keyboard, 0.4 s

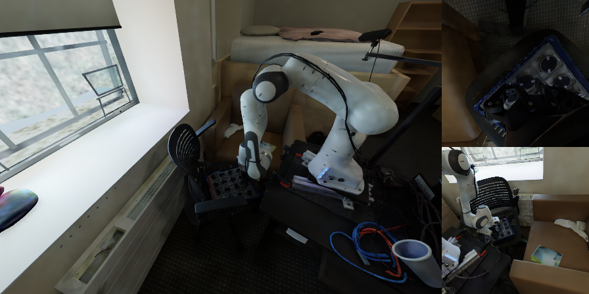R 167 865 639, 9 100 -2, -47 3 -88, 45. Camera 618, 0 65 76, 100 0 0

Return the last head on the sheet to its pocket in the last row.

> a1 r14 z34
